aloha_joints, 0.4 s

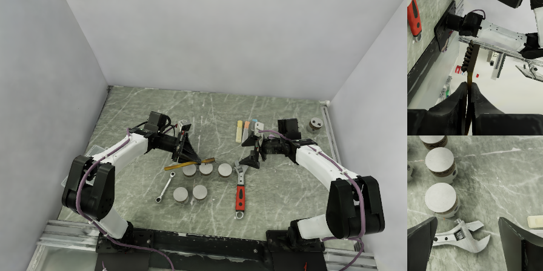R joints 8 85 49 -19 -59 -49, 299 -130 126, 19 89 -41, 98 -21 -2, 76. L joints -19 97 61 -25 74 -42, 237 44 191, -19 -95 -23, 14 -26 96, 6. Camera -109 26 901, 53 0 -85, -1 -100 0
[-0.334, 1.687, 1.073, -0.445, 1.288, -0.732, 0.07, 0.143, 1.478, 0.859, -0.327, -1.028, -0.847, 0.86]

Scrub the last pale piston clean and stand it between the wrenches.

[-0.334, 1.687, 1.073, -0.442, 1.288, -0.732, 0.00, -0.112, 1.334, 0.764, -0.164, -0.872, -0.578, 0.86]
